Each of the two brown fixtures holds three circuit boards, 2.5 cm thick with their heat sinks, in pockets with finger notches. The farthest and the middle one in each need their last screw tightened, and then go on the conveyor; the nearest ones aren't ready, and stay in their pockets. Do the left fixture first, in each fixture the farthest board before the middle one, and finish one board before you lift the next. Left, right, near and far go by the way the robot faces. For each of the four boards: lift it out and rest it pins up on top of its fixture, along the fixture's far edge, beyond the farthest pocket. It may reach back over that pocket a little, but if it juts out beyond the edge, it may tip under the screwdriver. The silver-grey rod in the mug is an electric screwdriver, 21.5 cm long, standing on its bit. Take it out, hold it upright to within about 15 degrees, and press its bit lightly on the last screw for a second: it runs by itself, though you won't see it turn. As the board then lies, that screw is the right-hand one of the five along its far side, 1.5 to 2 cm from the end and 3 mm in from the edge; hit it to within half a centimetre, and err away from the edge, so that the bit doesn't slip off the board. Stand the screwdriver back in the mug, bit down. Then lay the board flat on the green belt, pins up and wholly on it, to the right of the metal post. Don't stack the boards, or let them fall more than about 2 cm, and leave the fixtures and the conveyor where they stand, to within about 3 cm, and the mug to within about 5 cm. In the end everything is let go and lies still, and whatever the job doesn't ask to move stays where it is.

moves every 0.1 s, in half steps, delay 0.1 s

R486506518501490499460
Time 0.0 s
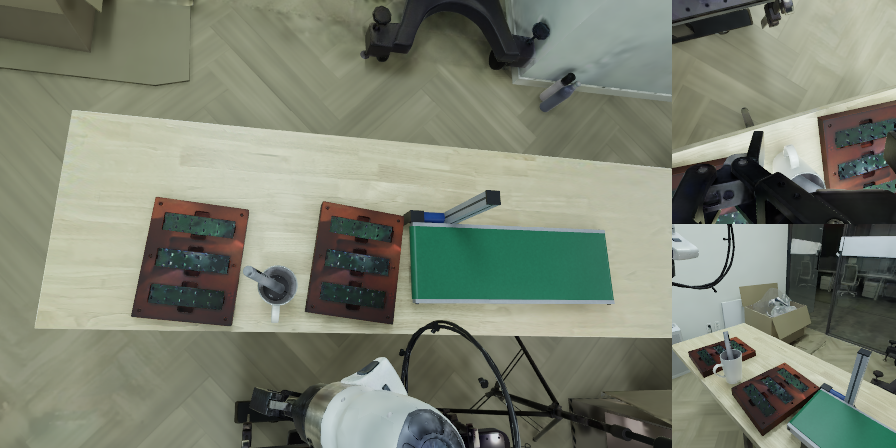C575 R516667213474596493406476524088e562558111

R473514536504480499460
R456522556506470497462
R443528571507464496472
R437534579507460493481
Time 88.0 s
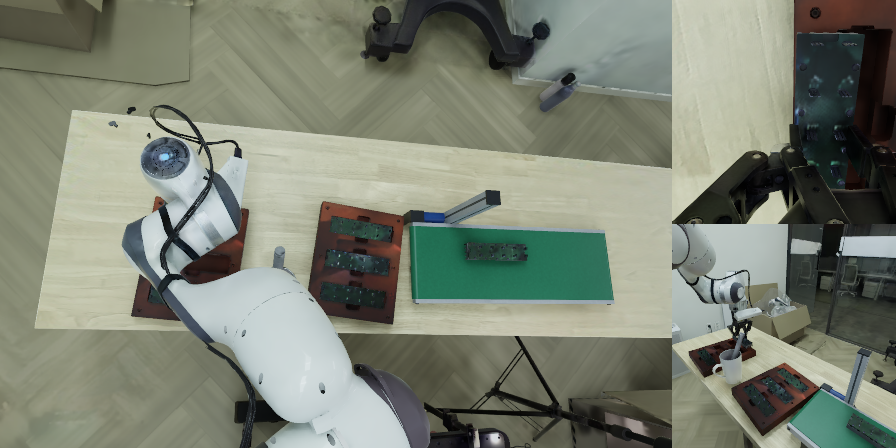C575 R469733304501600503490504401039e526618209

R499498501494498503490
R499494501494498503490
R498488504494498503490
R497486503494498503490
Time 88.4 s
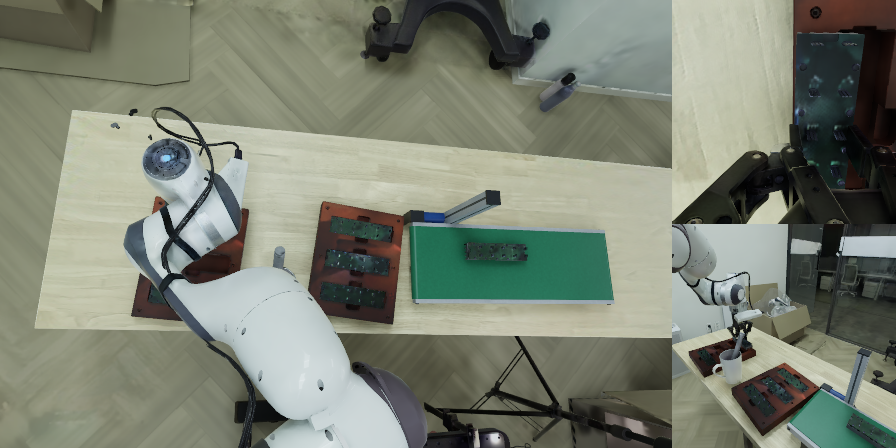C575 R469734304501600503489503401039e526619209

R499486501494498503490
R500486500494496503490
R500488500494498503490
R500492500
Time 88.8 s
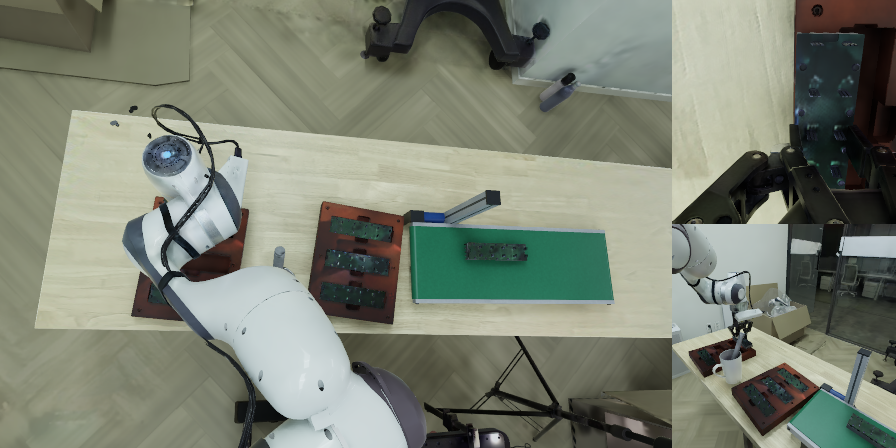C575 R469733304500600501490502400039e526619209

R501496501
hold
hold
hold
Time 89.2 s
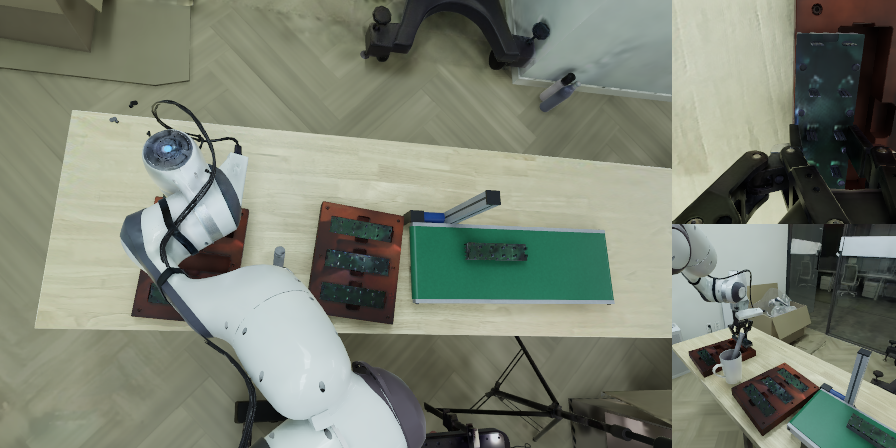C575 R469732304500600500491500400039e526620209

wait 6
R500502497
R500504497
R502506496
R500508494
R502510493
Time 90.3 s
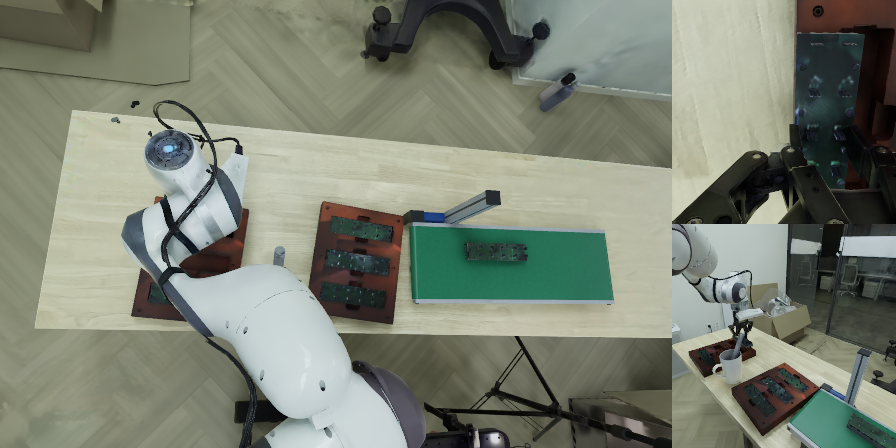C575 R469733304500600500490500400039e526620210

R502512493
R502510493
R502510496
R500508497500500500531
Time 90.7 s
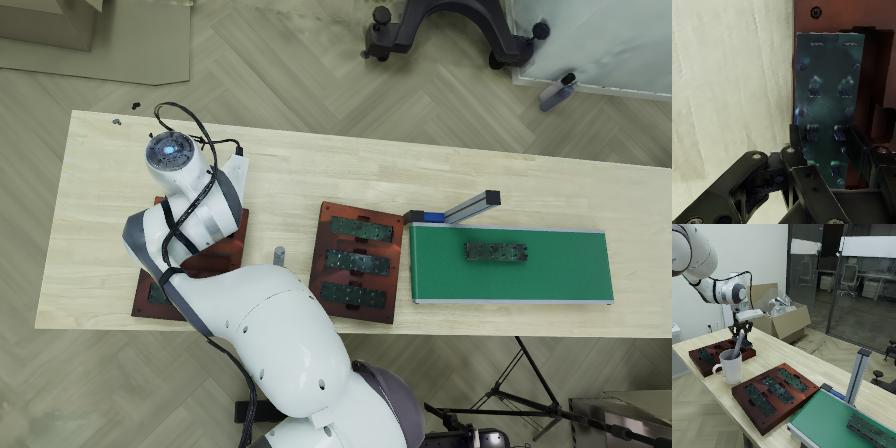C575 R469734304500600500490500400039e526621210

R500506497500500500531
R500504497500500500531
R500504497500500500524
R500504497500500500515
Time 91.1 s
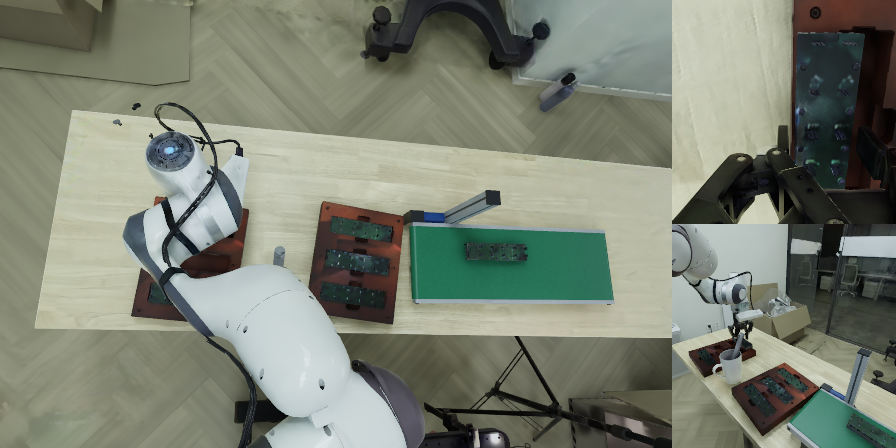C575 R469734304500600500490500400064e526621210

R500504497500500500506
R500504497
R500504497
R500504497
R500504497
hold
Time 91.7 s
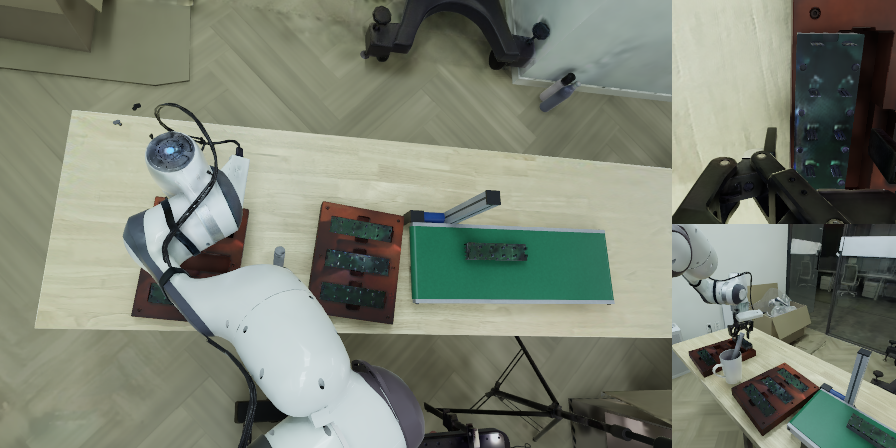C575 R469735303500600499490499400070e526621210

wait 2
R500470500
R500440500
R509394495497500500500
R519358485
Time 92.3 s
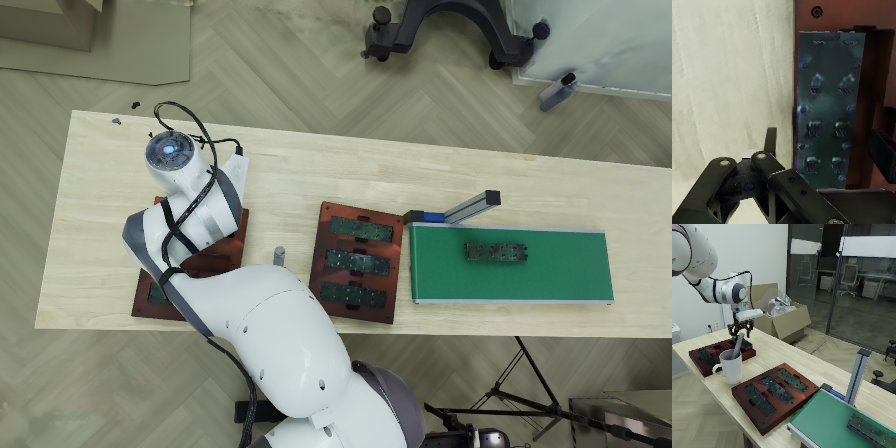C575 R469731305500600501490501400070e527618209

R547358463485498498500
R573374444477498499500
R589404435473498497500
R595428432472500499500
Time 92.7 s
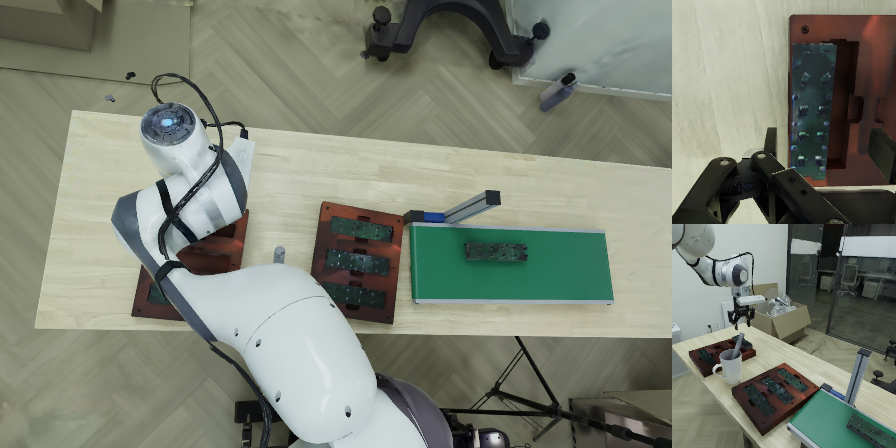C575 R476712302500600494490495401070e531607207

R591442431472500499500
R568456441477498499500
R565456441477498499500
R565452441477498499500
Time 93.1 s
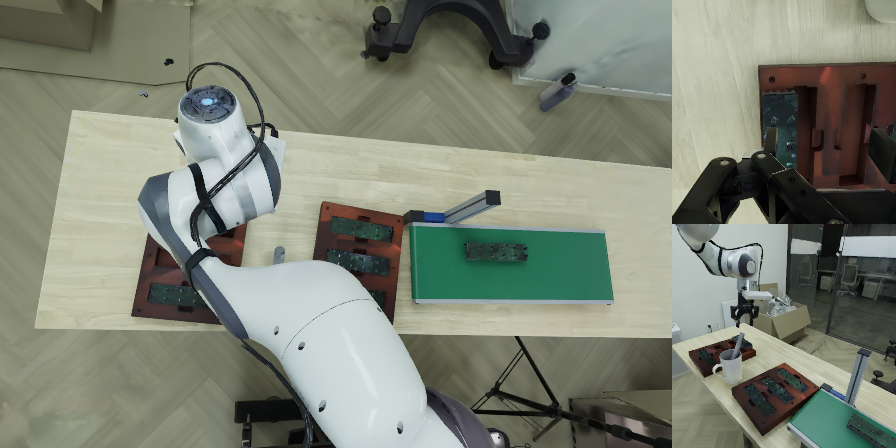C575 R488706296501599483490483402070e537599206

R572446440475498499500
R562450449480498499500
R565446449480500499500
R563448448480500499500
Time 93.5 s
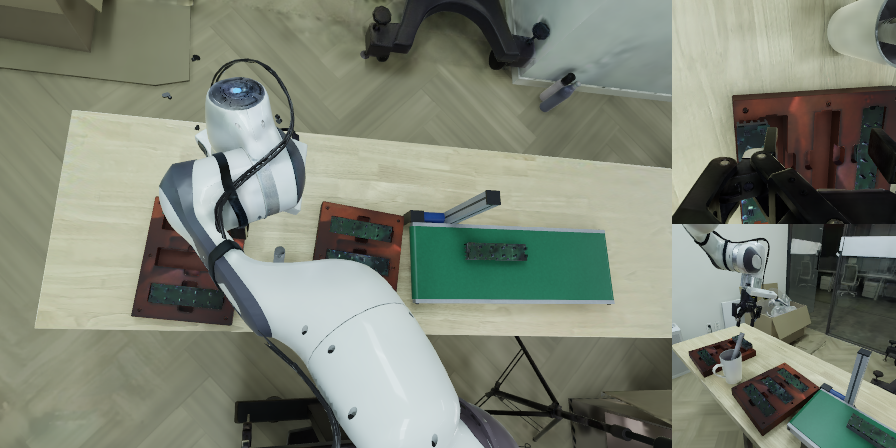C575 R497701290502596473490474404070e541595205

R562448449479500500500
R556452454482498501500
R541460462486498502500
R534466466487498501500
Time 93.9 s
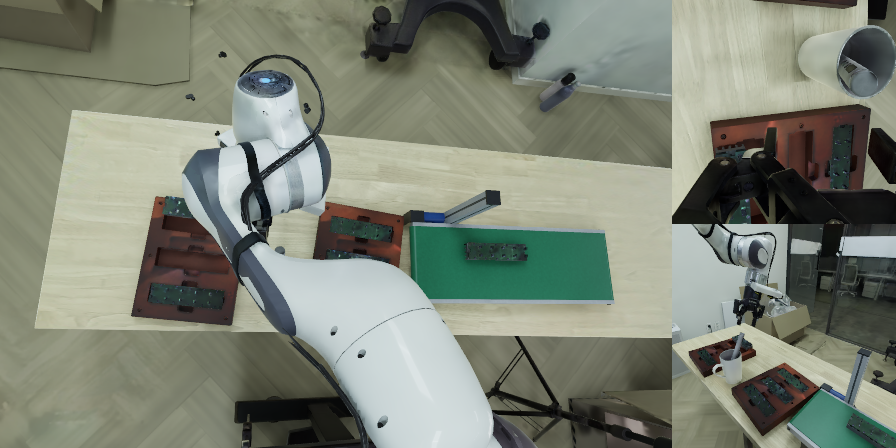C575 R506696286502594465490465407070e545592204

R527470467490500501500
R523470471492500500500
R522472474492500500500
R521472475492500500500
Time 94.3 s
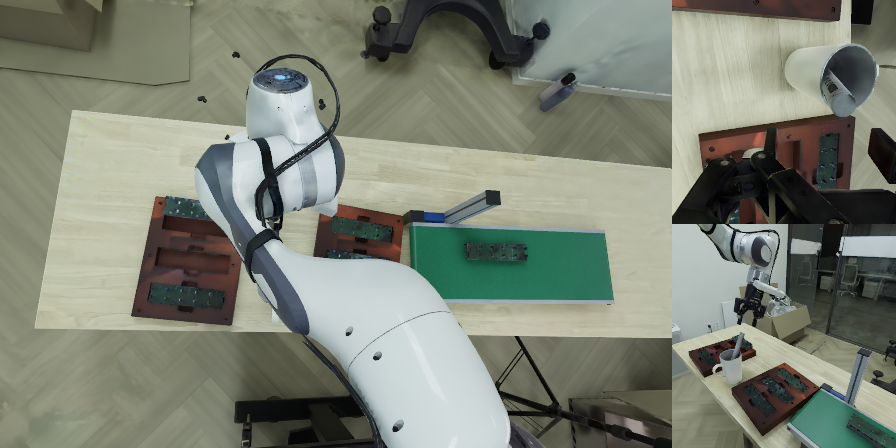C575 R510694283502592461490462408070e547590203

R519474477493500501500
R518476481493500501500
R515476481
R515476481
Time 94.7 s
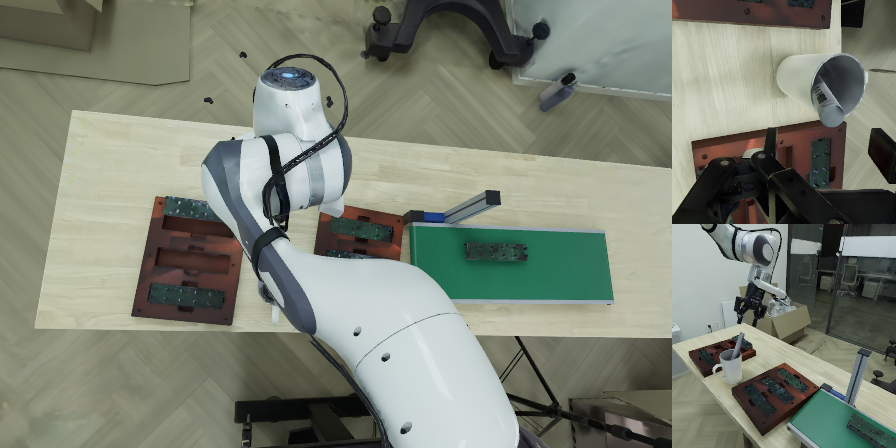C575 R512693282502591459489460409070e547590203

R511478485
R508478485
R506480486
R505482487
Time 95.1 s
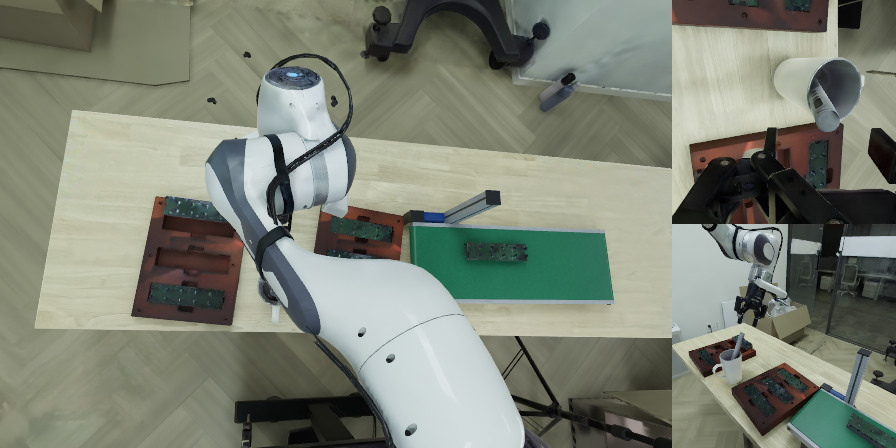C575 R513692281502591459490459409070e548589203

R505482487
R505482487
R503484489
R503488492
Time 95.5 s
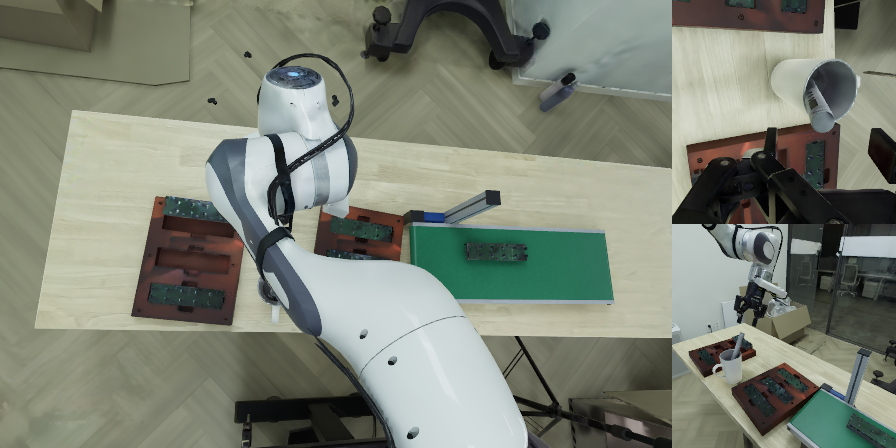C575 R513691280502591458490458410070e548589202

R500494494
hold
hold
R499504501
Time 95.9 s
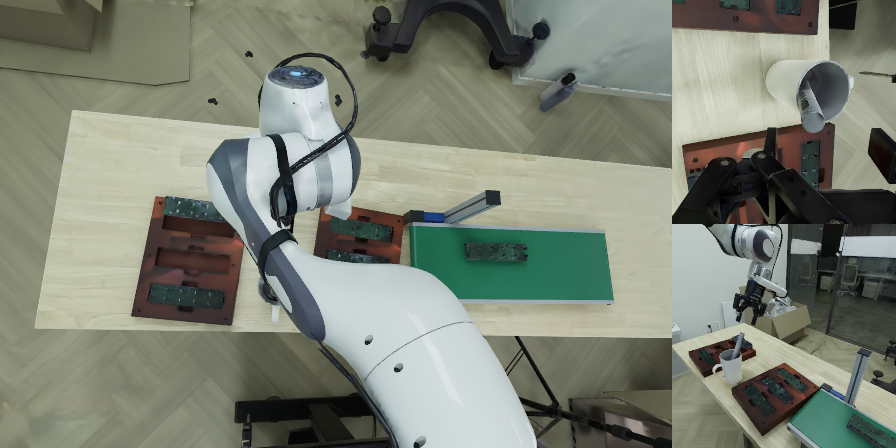C575 R513690279502591458490458410070e548587201

R500502503
R498502504
R500502506
R498502504
R498502504
R498502504
R498502504
R500526494499500501500
R499548484
R500568476
R498578472499500501500
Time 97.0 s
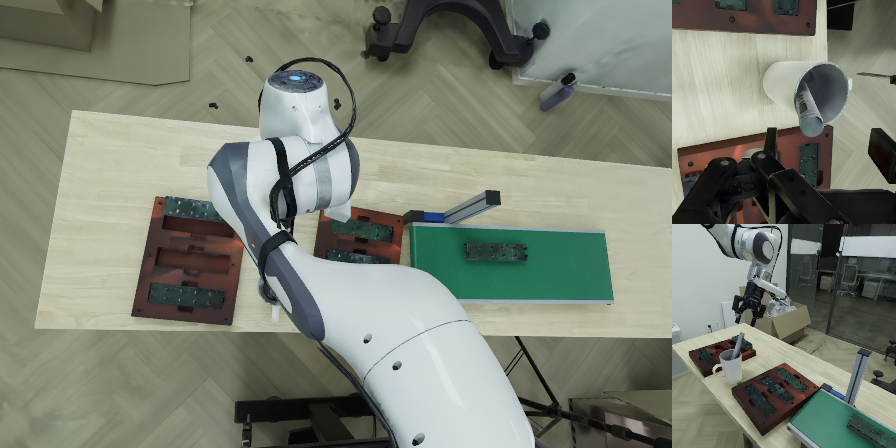C575 R513693277502590456490457410070e549588202

R500572473
R498562477
R499548484
R499538487
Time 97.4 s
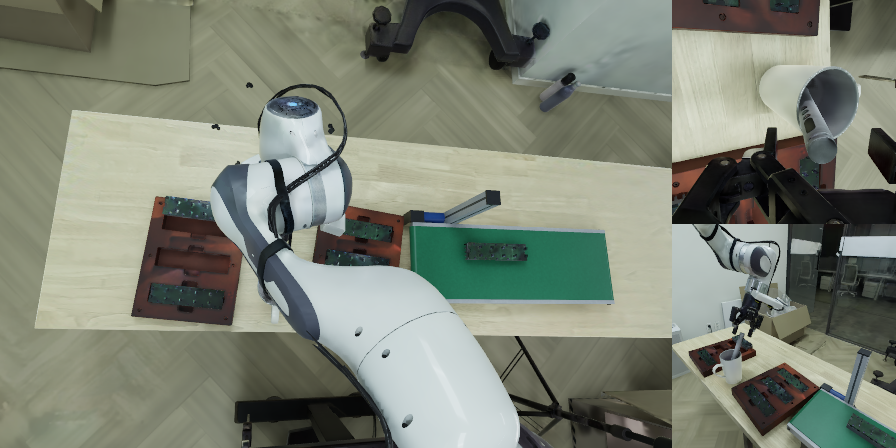C575 R513703273502589455490455411070e549589202

R500526494
R500516497
R500510503504500502460
R500506503504500502460
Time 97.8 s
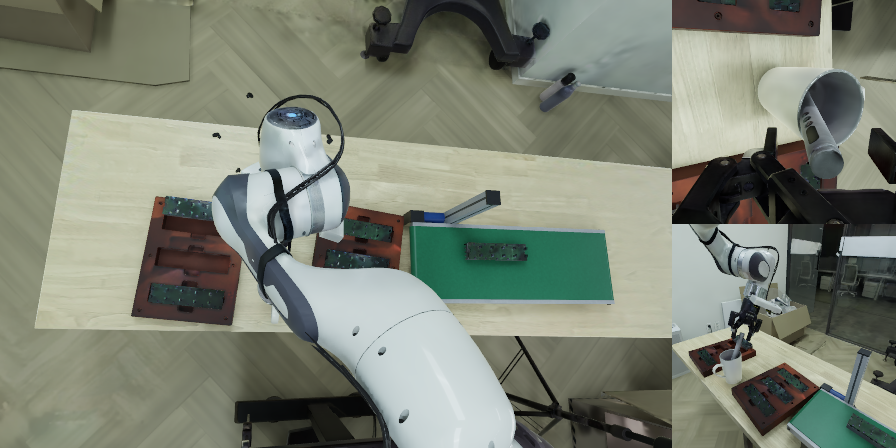C575 R513705272502589455490455411067e549589202

R500506503503500503460
R500506503503500503460
R499504501501500501460
R500502500501500501461
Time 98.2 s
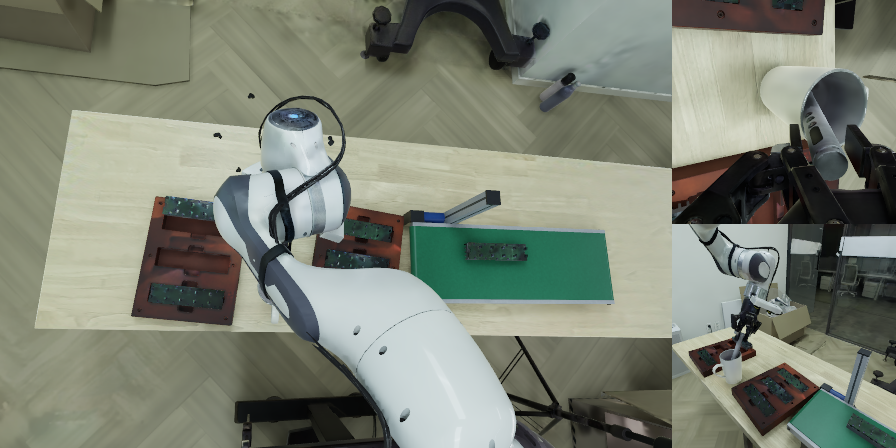C575 R514706272501590456490456411029e549589202

R499500499500500500470
R500498500501500499479
R500498500501500499479
R500498500501500499479
R500498500
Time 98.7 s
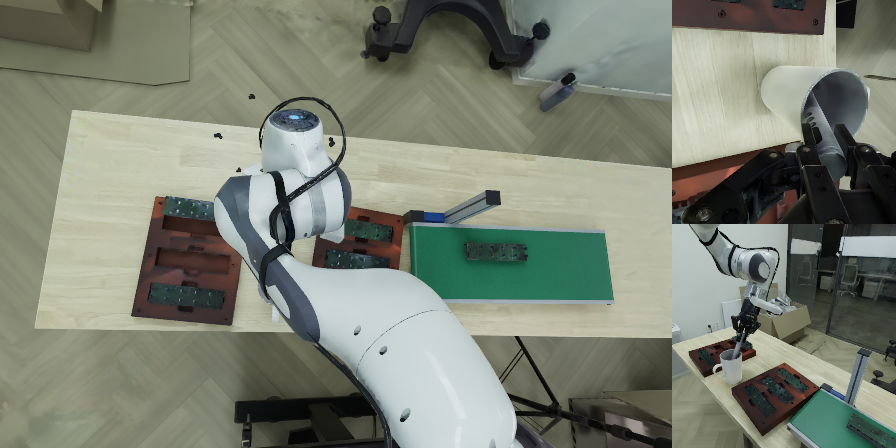C575 R513706272501590456490456411021e549589202

R499500501
hold
hold
R499470499506500500490
R499440496510500499490
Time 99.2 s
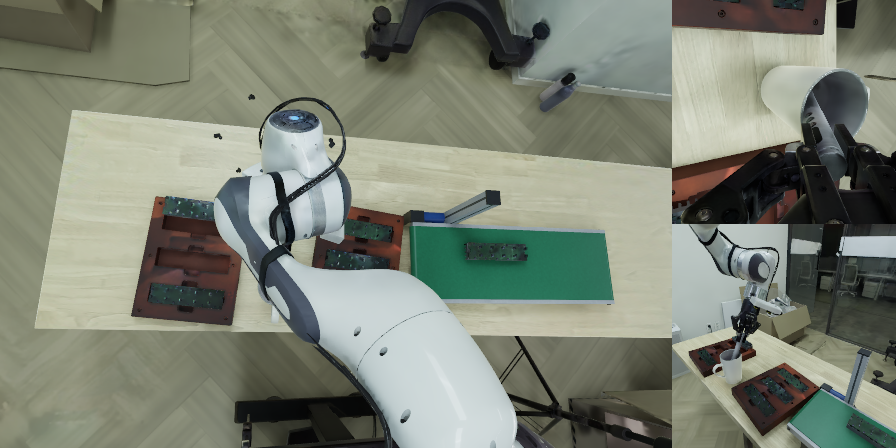C575 R513706272501590456490457410021e549587201

R500392492516500499490
R503356486521500500490
R507332478524502500490
R508326471524502500490
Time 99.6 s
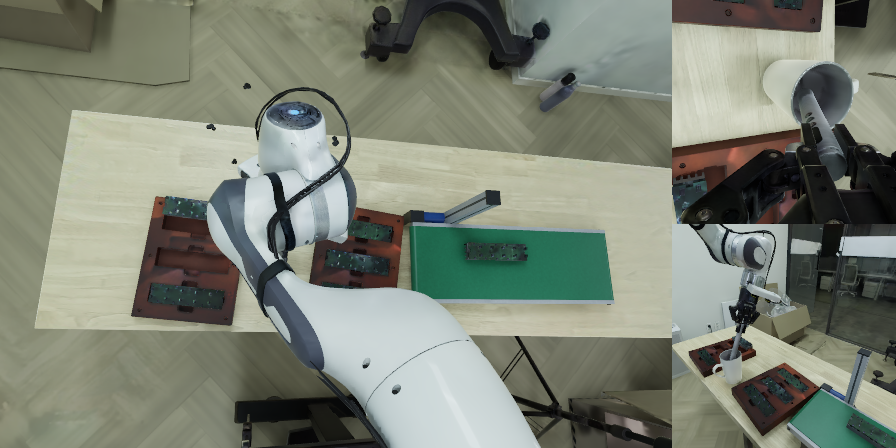C575 R512693273501593464492464407021e550580195

R510330466524504500490
R512336465524504500490
R496368484523504501490
R483396505523504501490
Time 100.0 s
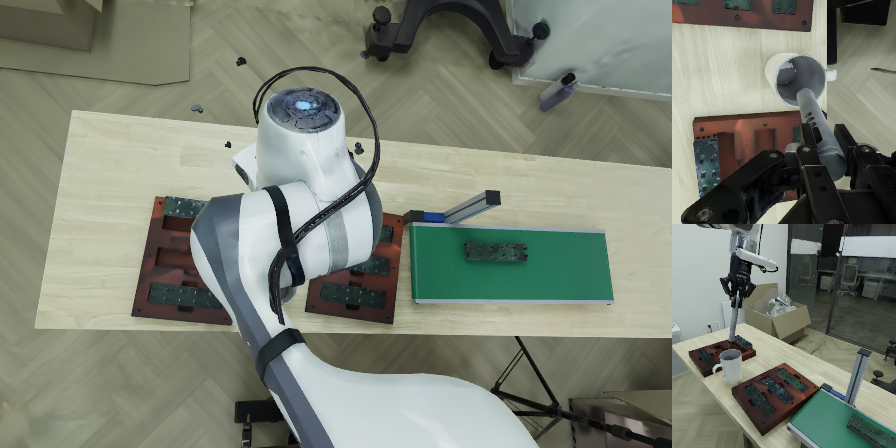C575 R513664271501598479492479403021e551566178

R465452532518504502490
R454498553515504502490
R447528567511504501490
R444542578510504499490
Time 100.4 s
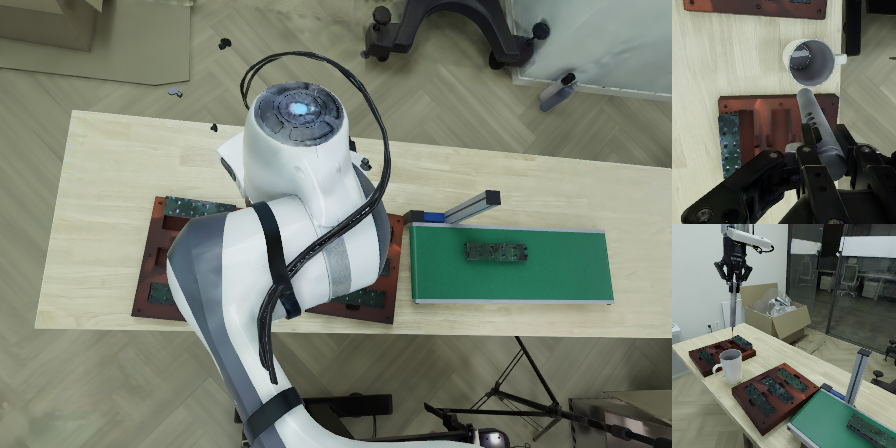C575 R507658275499599489491489401021e550564174

R442544591510504499490
R440542598510502499490
R440540601510502499490
R440538601510504499490
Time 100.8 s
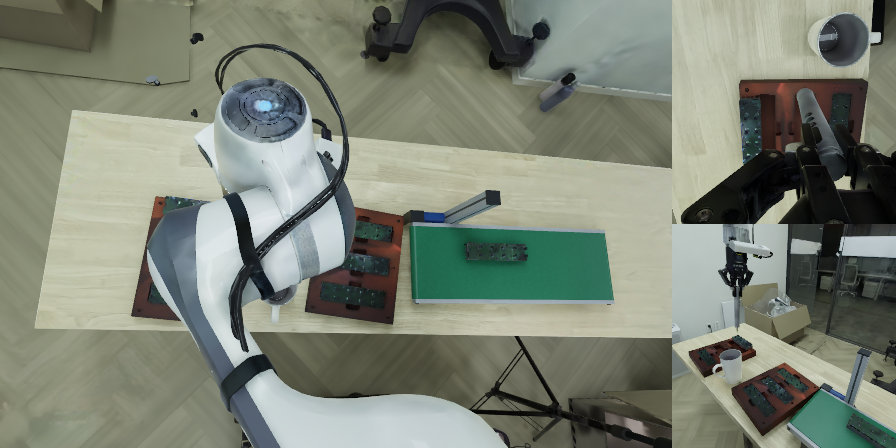C575 R499664284498600495491494401022e548568181

R440538601510504499490
R440538601511504498490
R443540601511504498490
R447540597511504498490
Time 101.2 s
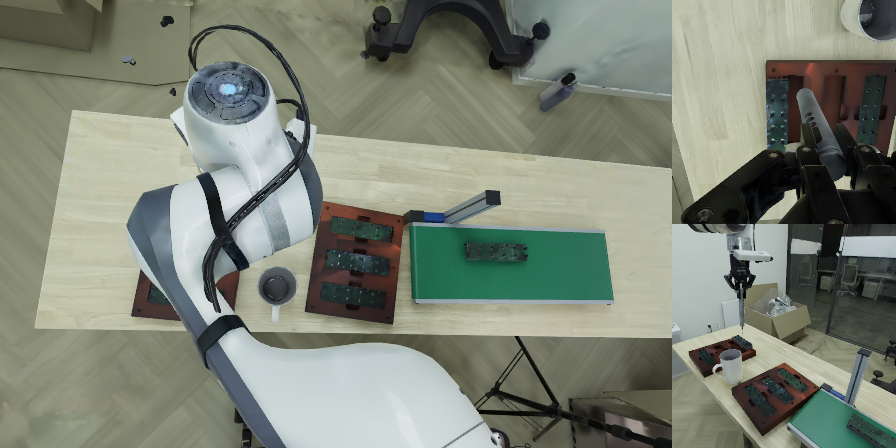C575 R490669295497600500490500400022e544575189

R462532580509504498490
R473536568504504496490
R482536557503504494490
R486536550503504494490
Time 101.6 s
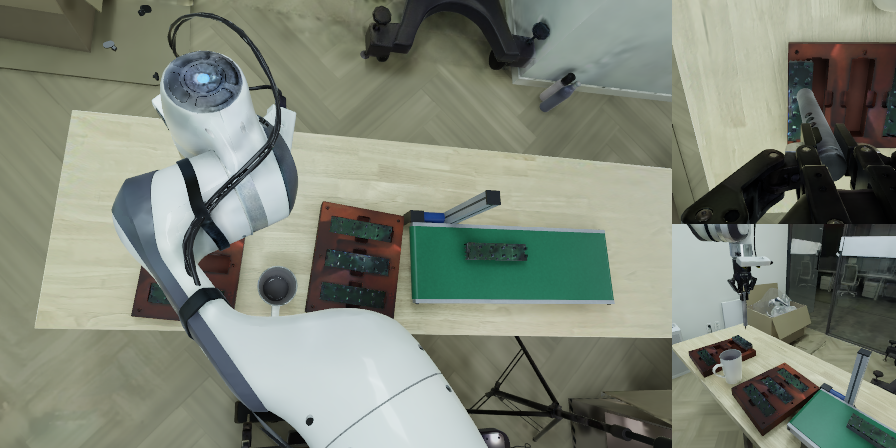C575 R484674302495600503490503401022e541582195

R489536545503504494490
R491532541503504494490
R497528535500504494490
R502526528500504494490
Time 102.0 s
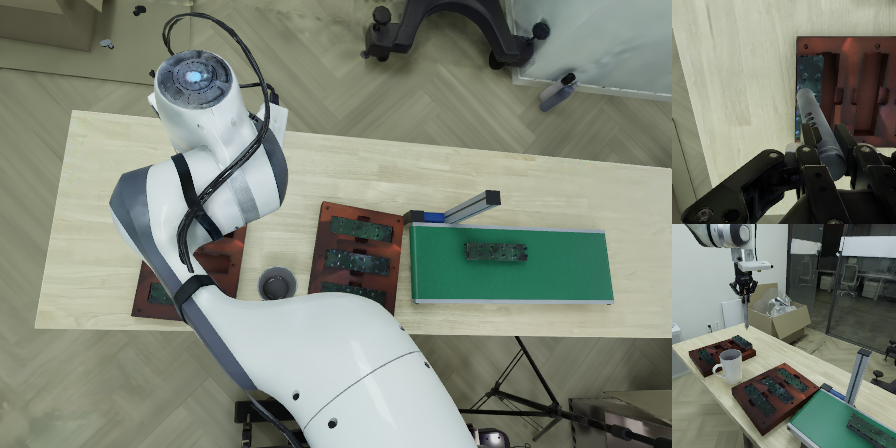C575 R482678305495600504490503401022e540586198

R506526524499502493490
R506528522499502493490
R508526520499502493490
R508520520499502493490
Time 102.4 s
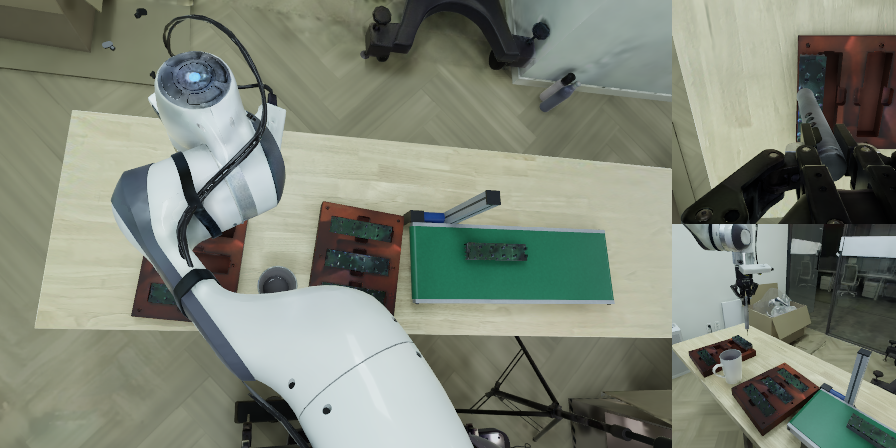C575 R481681305496600503490503401022e539587199

R508514520499502493490
R508510520500502492490
R508508517500502492490
R509508516499502493490
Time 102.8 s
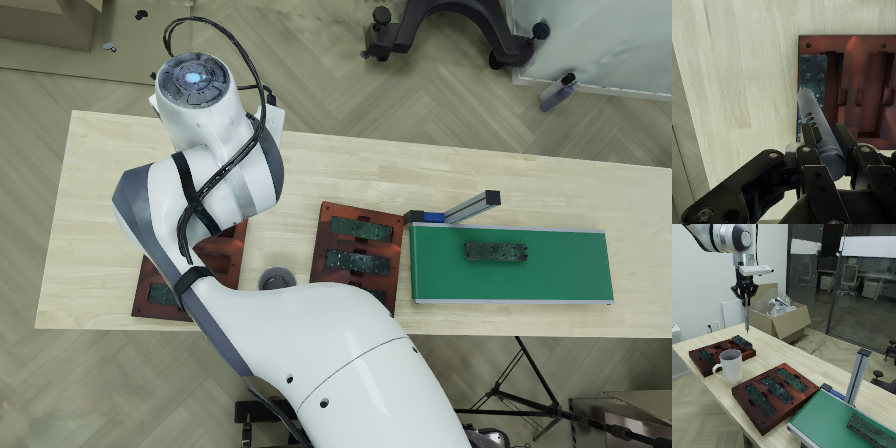C575 R481682306496600503490503401022e539588200

R506508513500504494490
R505502512
R502496509
R501492504
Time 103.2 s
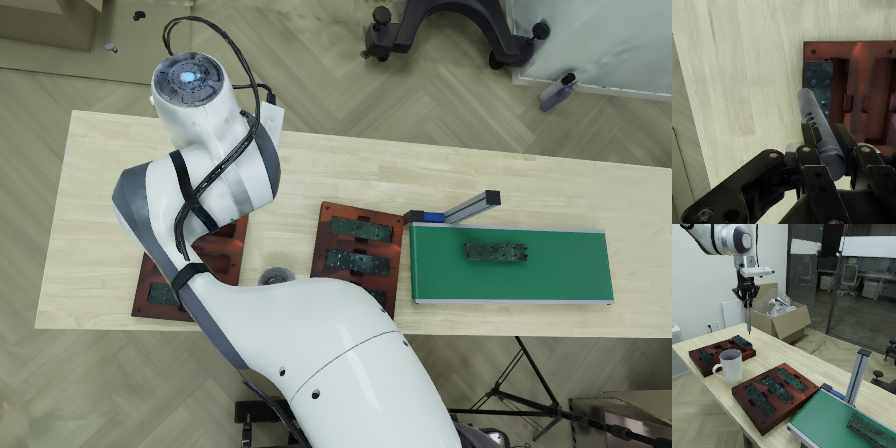C575 R482683308499600504489503401022e537590201

R500492500
R501496499
hold
R502502496
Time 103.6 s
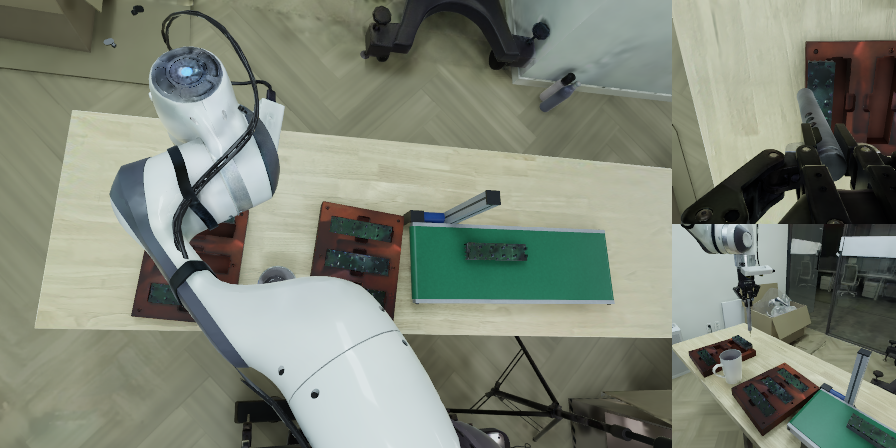C575 R482683308499600504488503401022e537591201

R502502496
R502502496
R502502496
R502502496
R502502496
R502500496
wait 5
R507504496499500501490
R513510494497500500490
R517514492
R516514494
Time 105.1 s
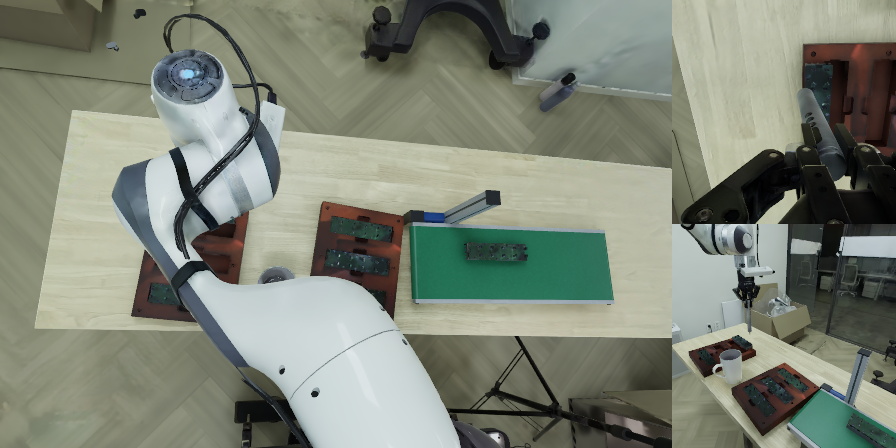C575 R483684307500600502488502401022e538591201

R512514495497498500490
R506514495
R501510499
R500510500
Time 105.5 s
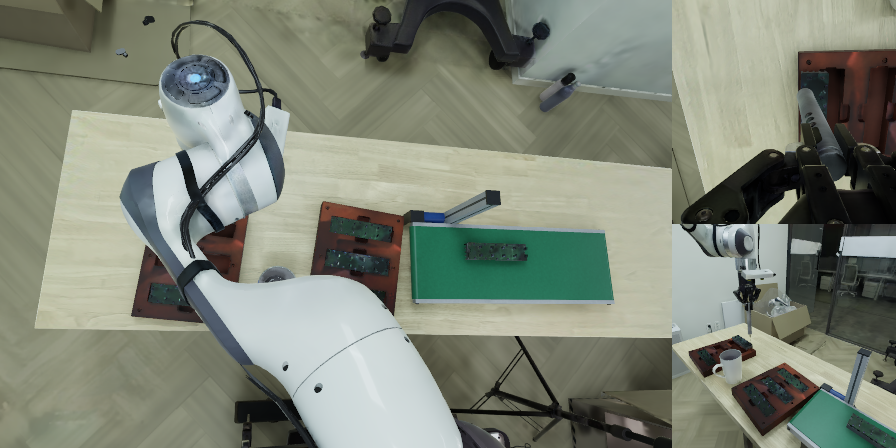C575 R485686306500600501488501401022e538591201

R500510500
R499510501500498503490
R500510503
R500506506
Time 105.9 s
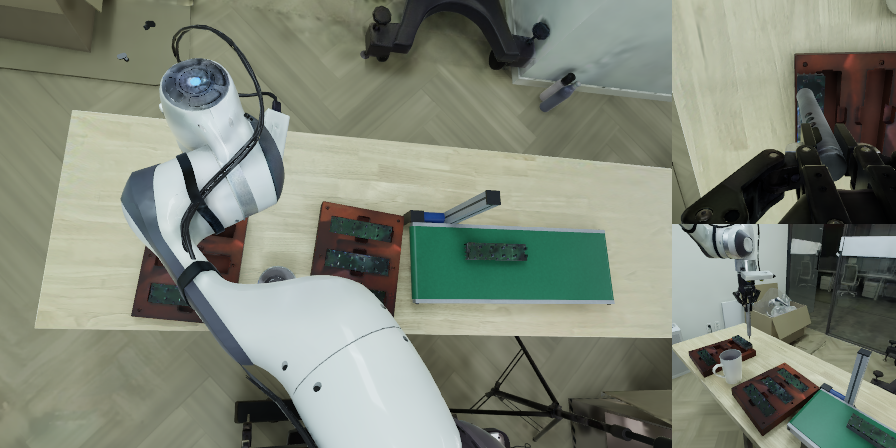C575 R485687305501600500488500401022e538591201

R498504507
R495504507
R495504507
R495504507
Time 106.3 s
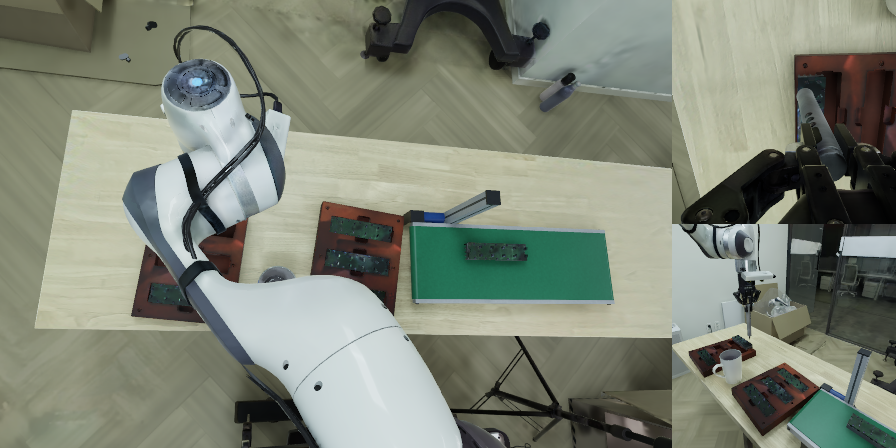C575 R485688305501600500488500401022e538591201

R496504504
R497502503
R496502501
R496502501
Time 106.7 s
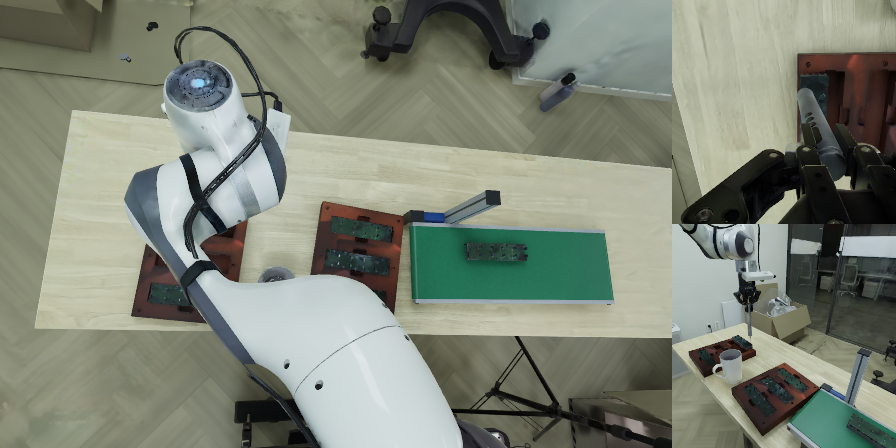C575 R486688306500600501489501401022e538591201

R494502500
R496502501
hold
hold
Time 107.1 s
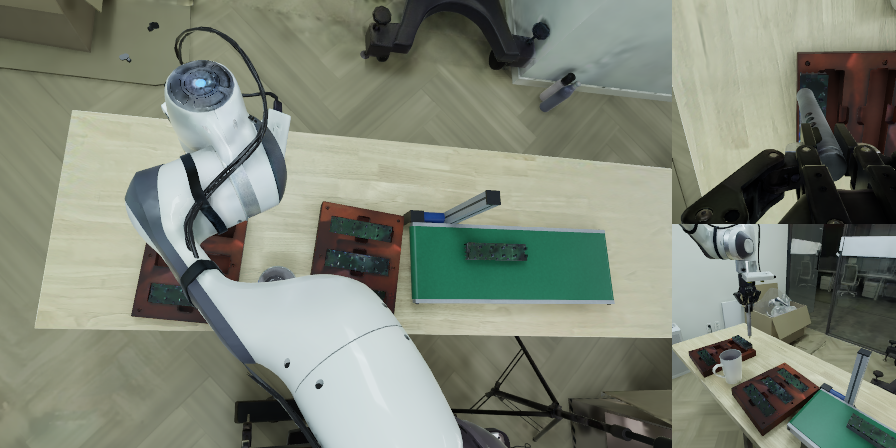C575 R485688306500600501489501401022e538591202

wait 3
R499500501
R500502500
hold
R500504500499500499490
R499506499
R499506496
R499506496
R499506496
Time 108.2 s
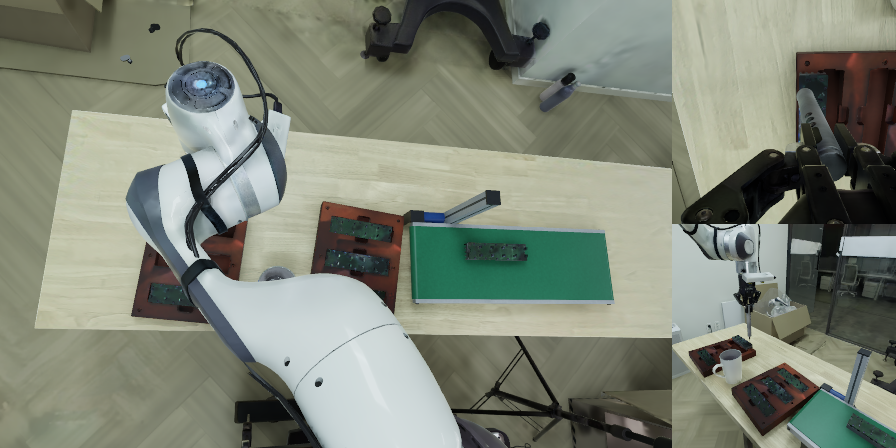C575 R485689306499600500489500401022e538591202

R499506496
R499506496
R499506496
R499506496
R499506496
R499506496
R499506496
R499506496
R500506497
R502506496
R502506496
R503506497
R503506497
R503506497
R503506497
R503506497
R503506497
R503506497
R503506497
R503476497
R503446497
R513410485497500500490
R525374474
R546372458496500504490
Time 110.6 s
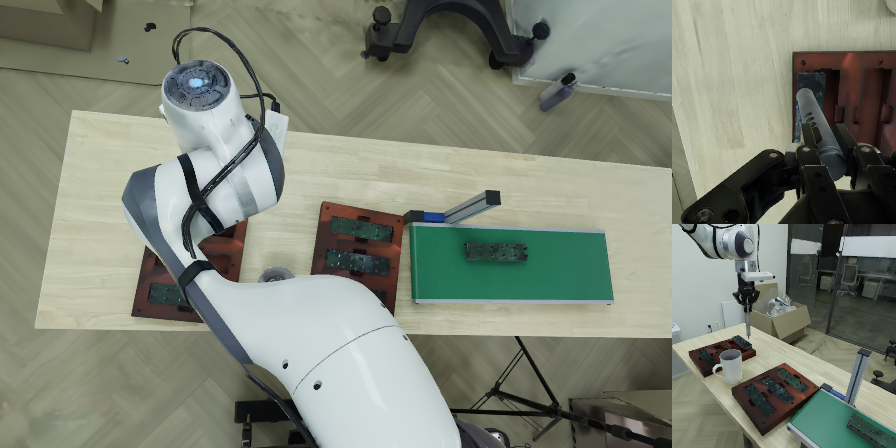C575 R485687305500600499489499401022e539590201

R561386439494500505490
R573412423493498507490
R561438433494498505490
R561448428494498505490
